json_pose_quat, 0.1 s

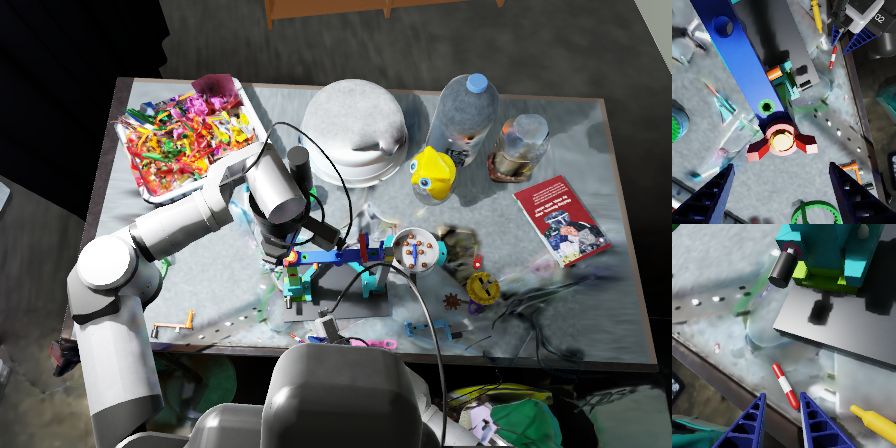R 292 51 43, 47 61 -64, 53 -77 -35, 26. L 422 87 323, -4 -8 -100, -95 31 1, 70. Camera 39 -12 1326, 40 0 -91, 5 -100 2
{"right": {"position": [0.292, 0.051, 0.043], "rotation": [0.274, -0.883, -0.198, -0.327], "gripper": 0.026}, "left": {"position": [0.422, 0.087, 0.323], "rotation": [0.039, 0.586, -0.809, 0.024], "gripper": 0.070}}

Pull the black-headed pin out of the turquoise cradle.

{"right": {"position": [0.296, 0.050, 0.041], "rotation": [0.323, -0.876, -0.139, -0.329], "gripper": 0.029}, "left": {"position": [0.422, 0.087, 0.324], "rotation": [0.039, 0.587, -0.808, 0.024], "gripper": 0.071}}
